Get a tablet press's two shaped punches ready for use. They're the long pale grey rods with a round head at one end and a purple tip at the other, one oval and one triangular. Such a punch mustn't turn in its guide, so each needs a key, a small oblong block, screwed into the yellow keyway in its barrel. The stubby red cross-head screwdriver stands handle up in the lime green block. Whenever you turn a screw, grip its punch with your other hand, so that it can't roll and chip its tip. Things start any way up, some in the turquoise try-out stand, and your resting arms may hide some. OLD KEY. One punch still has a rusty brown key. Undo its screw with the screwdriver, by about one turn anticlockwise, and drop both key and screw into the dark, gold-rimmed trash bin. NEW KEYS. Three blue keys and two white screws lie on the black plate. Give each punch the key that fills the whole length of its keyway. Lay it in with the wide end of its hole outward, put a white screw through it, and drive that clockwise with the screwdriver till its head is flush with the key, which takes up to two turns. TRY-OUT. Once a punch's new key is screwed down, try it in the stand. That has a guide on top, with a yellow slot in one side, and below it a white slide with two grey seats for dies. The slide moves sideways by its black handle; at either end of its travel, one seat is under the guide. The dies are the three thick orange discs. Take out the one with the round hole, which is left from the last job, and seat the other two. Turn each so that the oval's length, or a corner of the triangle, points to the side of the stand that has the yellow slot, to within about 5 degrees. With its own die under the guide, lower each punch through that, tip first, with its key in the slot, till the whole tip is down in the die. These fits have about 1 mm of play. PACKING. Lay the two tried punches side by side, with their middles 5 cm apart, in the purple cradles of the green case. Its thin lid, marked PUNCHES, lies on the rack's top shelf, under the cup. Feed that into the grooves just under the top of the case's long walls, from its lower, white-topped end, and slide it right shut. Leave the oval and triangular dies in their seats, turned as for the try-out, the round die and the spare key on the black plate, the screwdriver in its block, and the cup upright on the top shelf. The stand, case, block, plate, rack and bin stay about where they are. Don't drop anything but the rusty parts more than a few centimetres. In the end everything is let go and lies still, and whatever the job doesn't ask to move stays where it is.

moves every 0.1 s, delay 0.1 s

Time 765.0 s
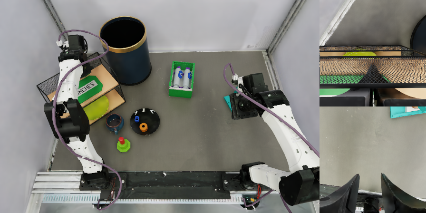C561 R573699347493590542599500516037 L404695403461578550579500561000

L501504499
L501504498
L501504498
L501504498
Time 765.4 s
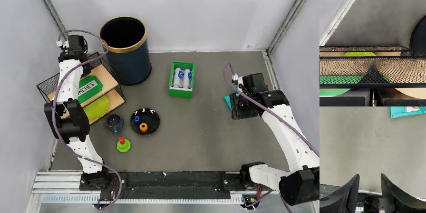C561 R573699347493590542599500516037 L404695403461577550579500561000

L501504498
L501504498
L501504498
L501504498
L501504498
L501504498
L501504498
L501504498
L505505494494500496500
L510505490490500493500
L514505487486500490500
L517506484483501488500
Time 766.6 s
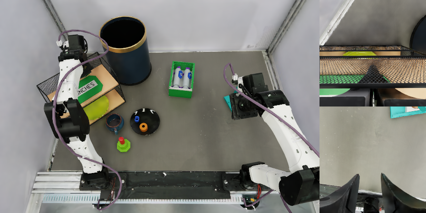C561 R573699347493590542599500516037 L405695402463580547579500562000

L519506481483501487500
L520506479484501487500
L522506476485501488500
L522506474485501489500
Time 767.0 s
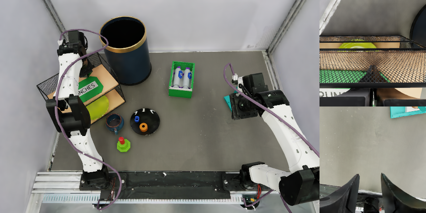C561 R573699347493590542599500516037 L409695400471588538579499562000

L521506473486500490500
L520506474487500491500
L517506478489500493500
L517505477490501494500
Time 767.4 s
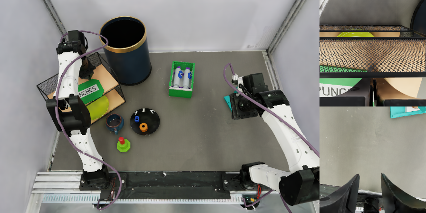C561 R573699347493590542599500516037 L411696397474590535578498563000

L519505476490502495500
L520506474490502495500
L519506474490502495500
L519506474490502495500
